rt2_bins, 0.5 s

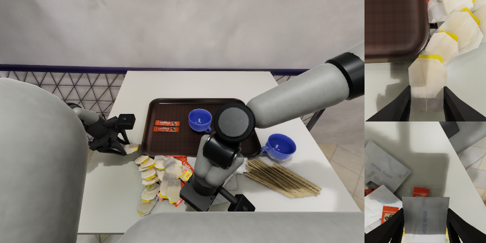R 247 16 64, 5 7 -100, -81 59 0, 48. L 404 241 57, -2 -50 -87, -100 3 0, 36. Base. Camera 65 60 526, 70 0 -72, 0 -100 0

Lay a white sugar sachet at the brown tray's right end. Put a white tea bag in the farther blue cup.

0 126 101 138 129 131 100 163 143 105 161 163 103 88 198 128 128 128
